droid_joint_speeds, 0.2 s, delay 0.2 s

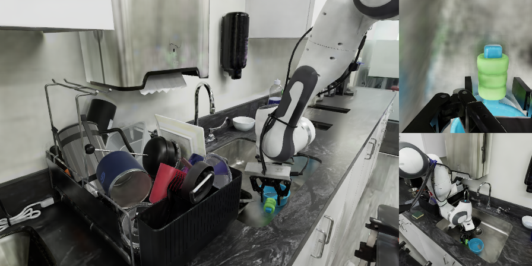R joints -15 45 -4 -120 -4 159 66, 491 -184 -91, -11 -4 -99, 98 13 -12, 53. Camera 282 569 440, 53 -77 -35, -82 -57 0

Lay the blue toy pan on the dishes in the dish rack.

[0.01, 0.05, -0.01, 0.01, 0.00, 0.07, 0.00, 0.39]
